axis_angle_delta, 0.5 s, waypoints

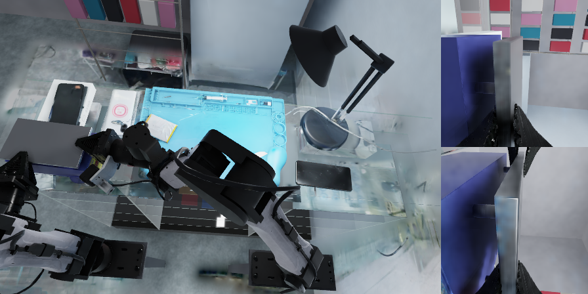R 250 306 102, 15 98 -10, 2 10 99, 10. L 203 429 100, 98 13 -15, 15 2 99, 11. Camera -9 2 714, 42 -5 -91, 6 -100 8

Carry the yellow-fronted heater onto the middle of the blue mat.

right position: 0.0 -0.6 8.6; rotation: 0.78 0.38 -0.50 3.7; gripper: 0.0
left position: 0.1 -0.3 7.8; rotation: 0.43 -0.88 0.23 3.9; gripper: 0.0
